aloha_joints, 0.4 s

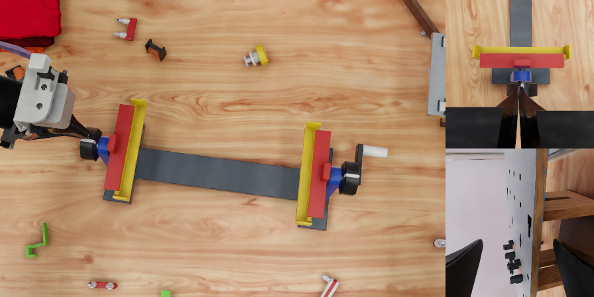R joints -20 93 17 62 12 88, 367 -439 110, 83 -51 -23, -25 4 -97, 88. L joints 0 106 87 -81 54 103, 320 187 152, -11 -80 -59, -99 14 0, 0. Camera 148 -1 755, 24 0 -97, 0 -100 0
[-0.006, 1.851, 1.523, -1.417, 0.937, 1.806, 0.00, -0.349, 1.617, 0.298, 1.083, 0.201, 1.528, 0.98]

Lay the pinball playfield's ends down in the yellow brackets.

[-0.006, 1.851, 1.523, -1.417, 0.937, 1.806, 0.00, -0.351, 1.615, 0.304, 1.097, 0.193, 1.527, 0.99]
